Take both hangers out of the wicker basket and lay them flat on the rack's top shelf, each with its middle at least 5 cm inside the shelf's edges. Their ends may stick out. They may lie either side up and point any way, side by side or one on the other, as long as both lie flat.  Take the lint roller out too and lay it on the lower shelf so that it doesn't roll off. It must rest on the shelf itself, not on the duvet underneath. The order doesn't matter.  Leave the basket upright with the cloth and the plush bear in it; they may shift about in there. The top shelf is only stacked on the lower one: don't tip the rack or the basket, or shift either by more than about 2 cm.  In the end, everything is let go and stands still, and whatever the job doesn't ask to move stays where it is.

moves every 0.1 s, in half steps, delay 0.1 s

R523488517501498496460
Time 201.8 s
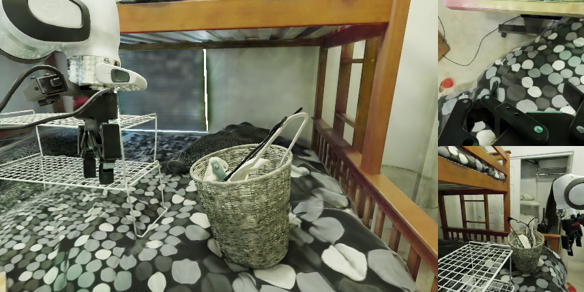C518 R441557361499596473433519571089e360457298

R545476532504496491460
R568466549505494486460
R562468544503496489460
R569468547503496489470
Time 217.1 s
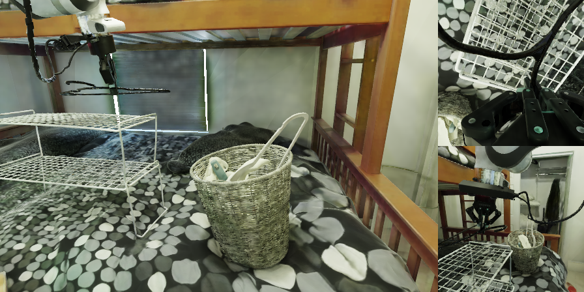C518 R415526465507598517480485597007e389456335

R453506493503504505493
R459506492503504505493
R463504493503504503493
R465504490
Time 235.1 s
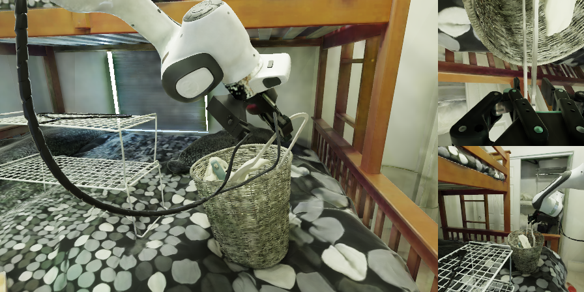C518 R538546408553573543461475589036e410460333

R496498499
R496498499
R496498499
R496498499
R496498499
R496498499
R496498499500500502464
R496498499500500502464
R496498499500500502467
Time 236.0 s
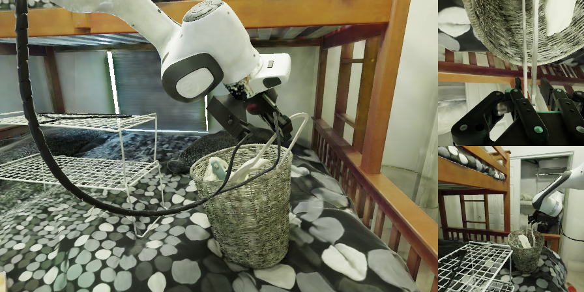C518 R538546408553573543461475589028e410460333

R496498499500500502477
R496498499500500502486
R496500499499500502495
R496500499499500502495
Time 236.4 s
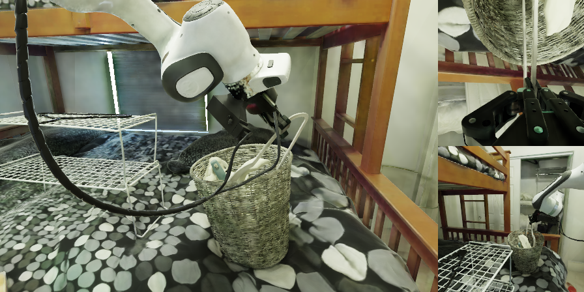C518 R538546408553573543461475589006e410460333

R495500497500500502495
hold
hold
hold
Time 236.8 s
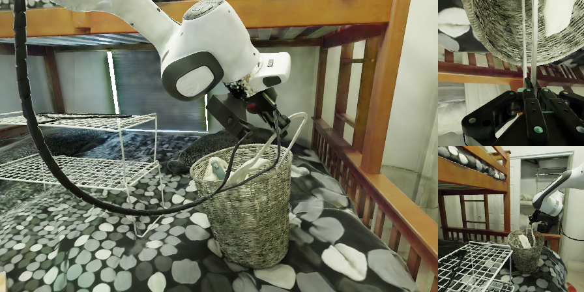C518 R538546408552574543461475589006e410460332

hold
R508464492501502498495
R517428486
R526392481502502493495
R533372482502500493495
R535366483502502491495
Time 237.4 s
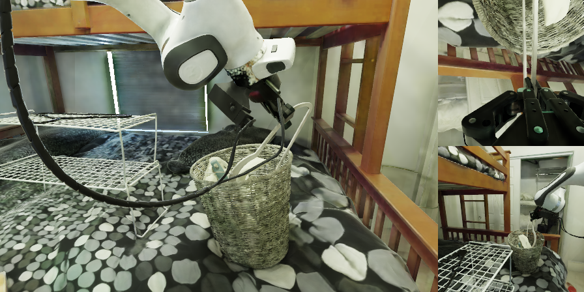C518 R540537405553573543462475589005e408458330

R535368485502502491495
R535368485503502489495
R534370486503502489495
R530362480503502487495
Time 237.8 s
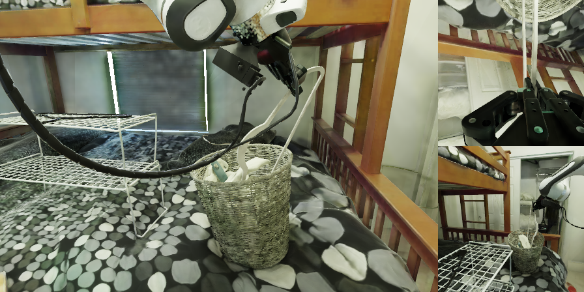C518 R543517402556570544462475589005e404456324

R527356477505504486495
R522350472506504484495
R518346471506506482495
R498360484513500493495
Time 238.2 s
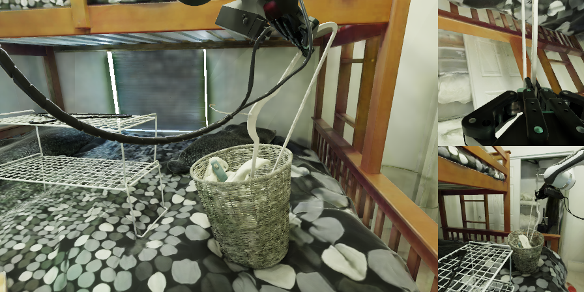C518 R546496397562564546461474589005e400455320

R479374497519492502495
R460416520527484516495
R449452537528478522495
R445488551529474528495
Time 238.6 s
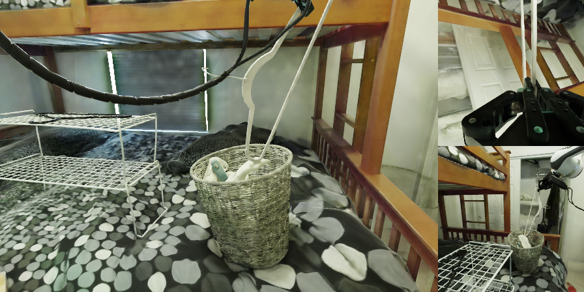C518 R541478395558561554461463584005e396453315

R444508559528472528495
R447518562528472530495
R449518562528472530495
R447518560528472530495
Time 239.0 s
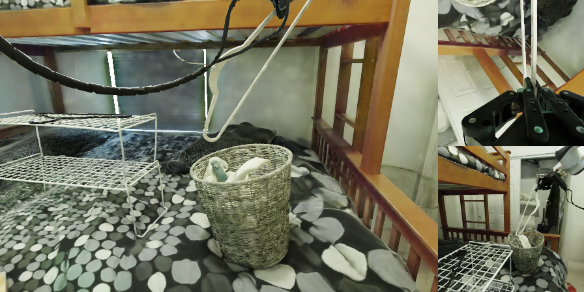C518 R530480401538560570460443571005e395453314

R449518560529472528495
R448522564529474528495
R448530566528476528495
R469530551519482520495
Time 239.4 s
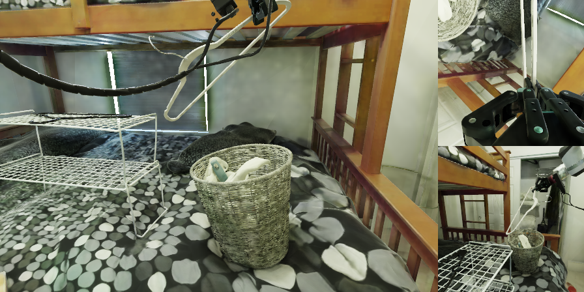C518 R519482409517553583463425555005e395453313

R467534551517484518495
R462536555519484518495
R463536552518486516495
R458542556518486516495
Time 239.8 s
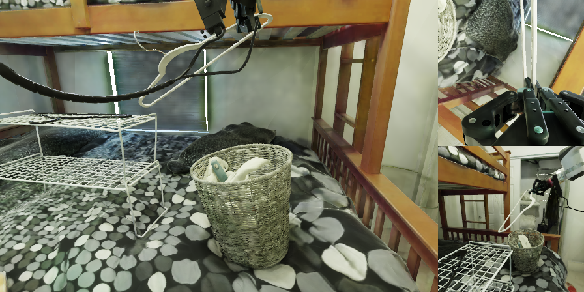C518 R510485416502546589469416544005e397454314

R456544556516486517495
R449548560517486518495
R468540547513492511495
R467542549511494510495
